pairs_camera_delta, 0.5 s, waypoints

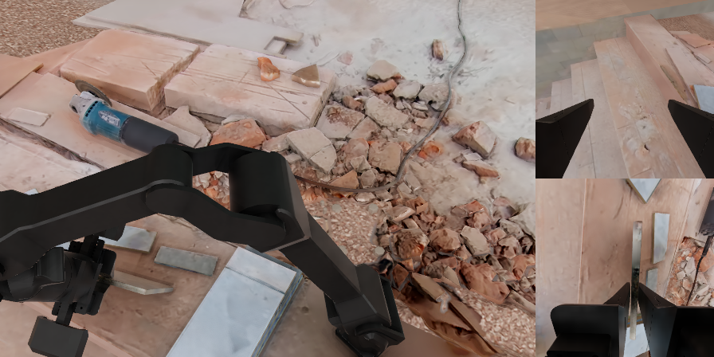R -220 139 681, 12 24 96, 26 -94 20, 6. L -556 159 409, -54 -3 84, 73 -52 45, 86. Camera 696, 0 -64 -77

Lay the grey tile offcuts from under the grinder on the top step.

R: position x=-8 y=+40 z=+4 rotation rx=-0.2 ry=+0.2 rz=+0.0 grip=-6 | L: position x=+0 y=+0 z=+0 rotation rx=+0.0 ry=-0.1 rz=+0.1
